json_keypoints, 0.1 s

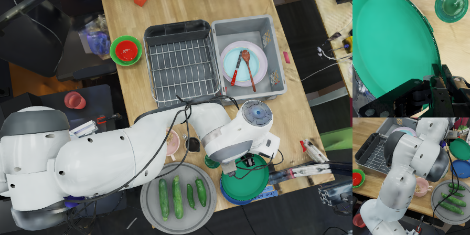R 669 -130 291, 8 -28 -96, -13 95 -29, 6. Camera 442 -86 1114, 3 15 -99, 98 -18 0
{"arm": {"points": [659.0, -96.3, 405.9, 670.8, -142.3, 294.9, 667.4, -117.5, 287.3]}}

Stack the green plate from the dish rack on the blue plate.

{"arm": {"points": [679.1, -120.7, 304.1, 694.9, -179.4, 200.1, 693.0, -161.0, 191.4]}}
